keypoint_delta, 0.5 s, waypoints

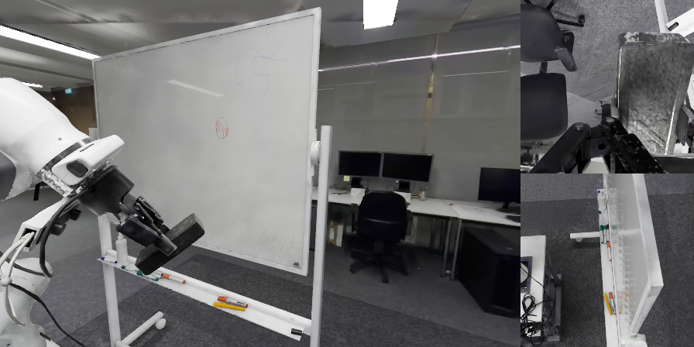R -165 197 407, 62 75 22, -34 0 94, 45. Camera 711, 0 16 99, 100 -1 0

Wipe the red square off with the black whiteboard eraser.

R471588615469509555488511475
